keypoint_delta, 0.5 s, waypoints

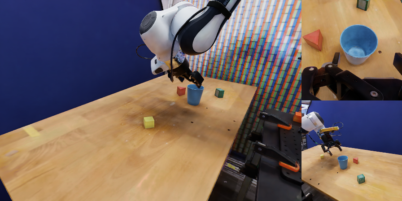R 183 217 669, 57 67 48, 64 2 -77, 88. Camera 330, 1 41 91, 100 -3 0

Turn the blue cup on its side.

R492509498496495504505491511
